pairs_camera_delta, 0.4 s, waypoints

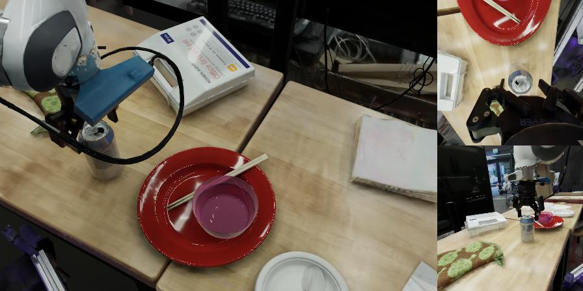R -228 -19 793, 0 62 78, -59 63 -50, 88. Camera 719, 0 -62 -78

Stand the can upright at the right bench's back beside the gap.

position x=-2 y=+21 z=+29 rotation rx=-0.1 ry=-0.1 rz=-0.2
